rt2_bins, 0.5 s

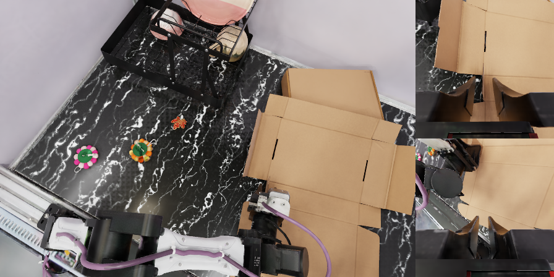R 167 -301 162, 51 64 -57, 47 -77 -44, 18. L 321 -100 58, 95 22 -21, 24 -97 9, 33. Camera 146 -20 750, 31 17 -94, 45 -89 -1

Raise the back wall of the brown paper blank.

0 128 128 128 128 128 128 255 128 128 127 127 126 128 255
